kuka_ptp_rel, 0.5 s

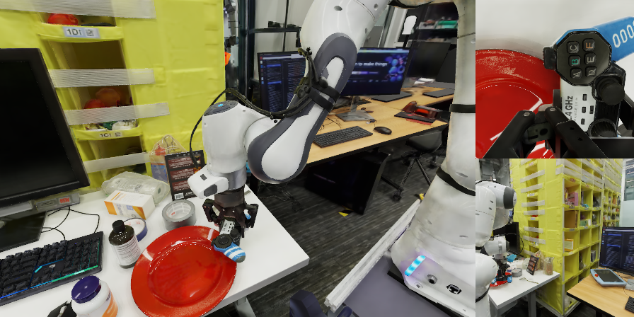R joints 1 18 40 -138 -21 147 -71, 326 -350 74, -4 4 -100, -61 79 5, 57. Camera 579 -16 533, -55 -68 -49, -78 63 0

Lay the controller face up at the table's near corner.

PTP_REL {A1 -1.65, A2 0.39, A3 -3.77, A4 -5.92, A5 -4.46, A6 6.42, A7 -4.96}
GRIP(16.3)
